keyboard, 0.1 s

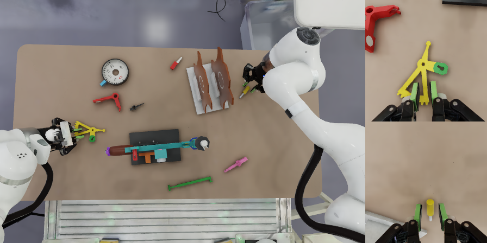R 326 993 222, -17 96 -20, 77 0 -64, 27. L -328 994 35, 53 83 17, 30 0 -95, 17. Camera 1020, 6 99 8, 100 -6 0

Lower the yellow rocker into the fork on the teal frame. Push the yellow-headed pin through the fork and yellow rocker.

R> f2 L> d1 f1
